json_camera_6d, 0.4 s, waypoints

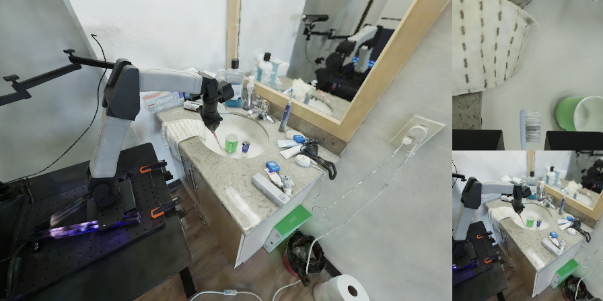R -63 -90 745, -14 29 95, 89 -38 25, 4. Camera 518, 1 -72 -70
{"arm": {"position": [-0.063, -0.090, 0.745], "rotation": [-0.432, -0.877, 0.208, 0.891, -0.380, 0.249], "gripper": 0.004}}

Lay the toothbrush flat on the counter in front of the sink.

{"arm": {"position": [-0.090, -0.030, 0.691], "rotation": [-0.421, -0.696, 0.581, 0.906, -0.297, 0.301], "gripper": 0.000}}
